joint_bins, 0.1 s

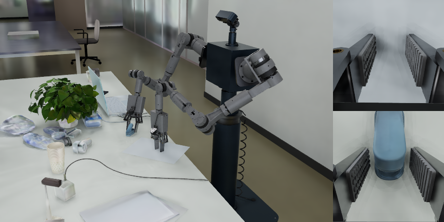R joints -71 89 93 -111 30 103 -17, 467 -201 24, 26 26 -93, 71 -71 0, 42. L joints 27 106 -47 -74 -45 107 -98, 391 69 17, 0 0 -100, 36 -93 0, 31. Camera 940 1676 840, -32 -88 -34, -94 34 0

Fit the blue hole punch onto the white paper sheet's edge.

128 128 128 128 129 128 128 51 128 129 126 130 130 128 121 107
